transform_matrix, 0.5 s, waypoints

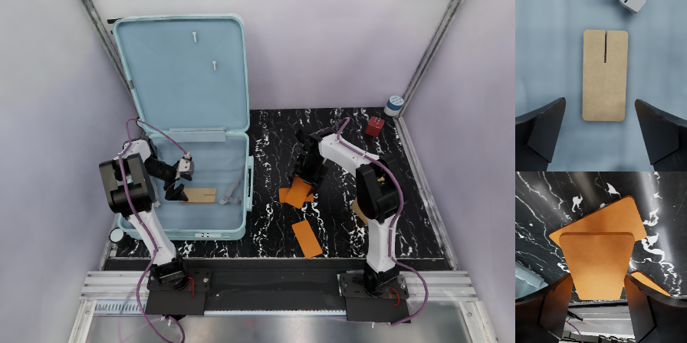R 315 -90 71, 2 13 -99, -43 -89 -12, 62. L 315 324 61, 1 -71 -70, -100 -4 4, 87. Camera -197 10 958, 55 5 -83, 4 -100 -4
right matrix: 0.902 -0.432 0.016 0.315 -0.430 -0.893 0.129 -0.090 -0.042 -0.123 -0.992 0.071; gripper: 0.062
left matrix: 0.056 -0.998 0.007 0.315 -0.702 -0.044 -0.710 0.324 0.710 0.035 -0.704 0.061; gripper: 0.087

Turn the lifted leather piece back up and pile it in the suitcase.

right matrix: 0.906 -0.374 0.197 0.323 -0.422 -0.785 0.454 -0.078 -0.015 -0.494 -0.869 0.123; gripper: 0.021
left matrix: 0.412 -0.910 -0.036 0.304 -0.498 -0.192 -0.846 0.257 0.763 0.367 -0.533 0.125
